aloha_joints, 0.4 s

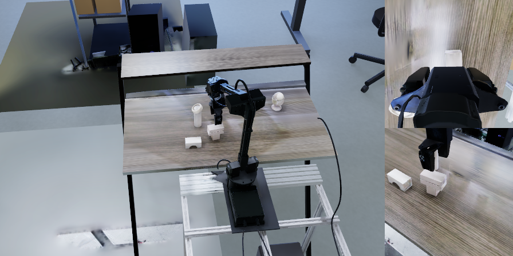R joints 12 -1 28 -5 65 99, 260 45 102, -2 -10 -99, -100 -9 3, 55. Camera -757 253 1090, 70 -8 -71, -12 -99 0
[0.208, -0.014, 0.482, -0.087, 1.140, 1.719, 0.98]

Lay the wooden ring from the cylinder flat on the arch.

[0.431, 0.201, 0.044, -0.276, 1.506, 2.008, 1.00]
